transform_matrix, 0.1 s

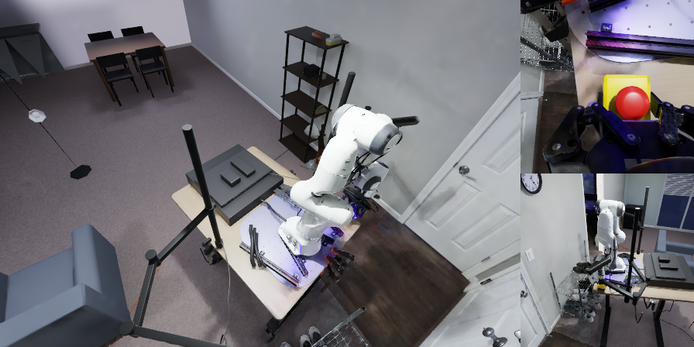R 284 -46 51, -36 3 -93, 11 99 -1, 69. Camera -542 -226 1141, 47 49 -73, 73 -68 0
matrix: -0.927 0.113 -0.357 0.284 0.109 0.994 0.030 -0.046 0.358 -0.011 -0.934 0.051; gripper: 0.069

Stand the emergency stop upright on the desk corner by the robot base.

matrix: -0.925 0.102 -0.365 0.287 0.094 0.995 0.038 -0.048 0.367 0.000 -0.930 0.046; gripper: 0.029
